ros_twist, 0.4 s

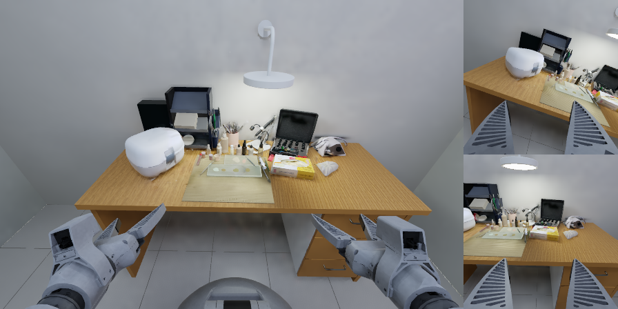R 209 -264 216, 92 -1 -39, -1 -100 1, 119. L 213 266 220, 93 2 -37, 14 -94 30, 119. Base. Camera -112 26 637, 83 -1 -56, 0 -100 1

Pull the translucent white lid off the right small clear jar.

right_twist: {linear: {x: 0.000, y: 0.000, z: 0.000}, angular: {x: 0.00, y: 0.00, z: 0.00}}
right_gripper: {position: 0.119}
left_twist: {linear: {x: 0.000, y: 0.000, z: 0.000}, angular: {x: 0.00, y: 0.00, z: 0.00}}
left_gripper: {position: 0.119}
cmd_vel: {linear: {x: 0.050, y: -0.007}, angular: {z: -0.009}}
